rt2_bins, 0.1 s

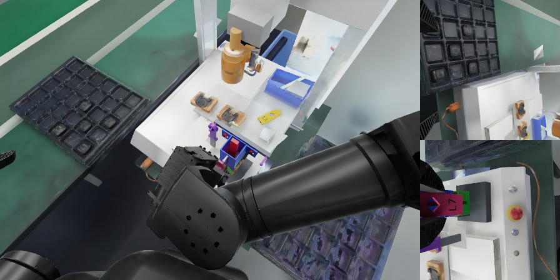R 331 22 188, 42 -18 -89, 39 92 0, 33. L 262 550 204, 71 -38 -58, -47 -88 1, 94. Camera 160 -9 711, 42 12 -90, 26 -96 0

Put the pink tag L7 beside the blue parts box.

0 128 131 127 133 128 133 194 128 128 128 128 128 128 0
